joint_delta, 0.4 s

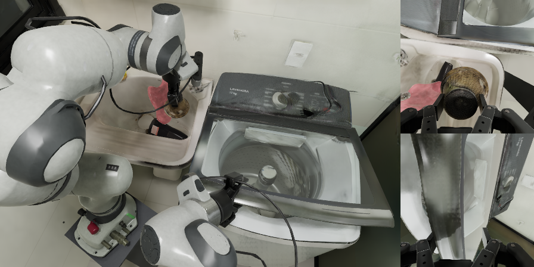R joints 27 -54 60 -169 -11 134 -19, 225 -52 562, 77 -22 -60, 64 26 72, 71. L joints 30 -24 -28 -148 -13 127 70, 406 316 552, 0 0 -100, -87 -50 0, 59. Camera -61 -96 1282, 45 29 -84, 55 -84 0

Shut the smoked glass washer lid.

R461534625502493499625499 L472518444509486526422460
